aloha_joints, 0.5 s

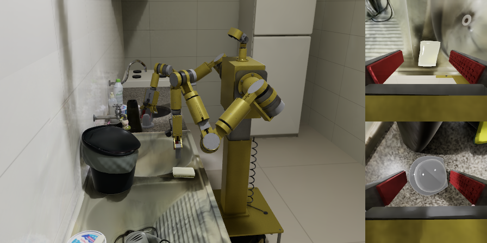R joints -40 71 -145 101 47 -96 -158, 546 -253 41, 24 20 -95, 63 -78 0, 79. L joints -137 -71 115 -116 -59 143 -58, 404 432 115, -2 0 -100, 1 -100 0, 83. Camera 520 1776 765, -10 -93 -34, -99 10 0
[-2.399, -1.234, 2.013, -2.027, -1.038, 2.495, -1.012, 1.00, -0.695, 1.231, -2.528, 1.764, 0.822, -1.668, -2.764, 0.95]

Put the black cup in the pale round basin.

[-2.392, -1.232, 2.013, -2.034, -1.037, 2.494, -1.012, 1.00, -0.695, 1.231, -2.528, 1.764, 0.822, -1.668, -2.764, 0.67]
